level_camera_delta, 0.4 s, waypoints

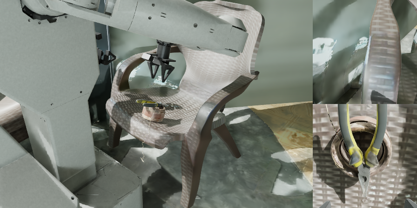R 7 561 1173, -19 95 -24, -71 4 70, 58. L -240 536 1371, 61 33 72, 76 0 -65, 89. Camera 808, 0 51 86, 100 0 0

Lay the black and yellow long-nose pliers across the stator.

R501500497498501499502
